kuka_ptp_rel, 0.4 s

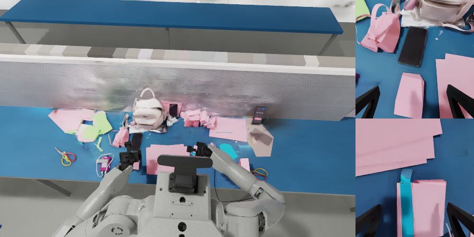R joints -23 -44 53 106 18 -47 45, 507 -118 54, 35 22 -91, 93 -15 32, 89. L joints -28 48 -1 -131 74 34 -51, 431 331 172, 71 11 -70, 16 -99 0, 89. Camera -94 18 1376, 56 1 -83, 4 -100 1

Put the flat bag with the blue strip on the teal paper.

R: PTP_REL {A1 0.90, A2 2.48, A3 -2.45, A4 -3.78, A5 2.22, A6 3.04, A7 1.83}
R: GRIP(89.6)
L: GRIP(90.0)
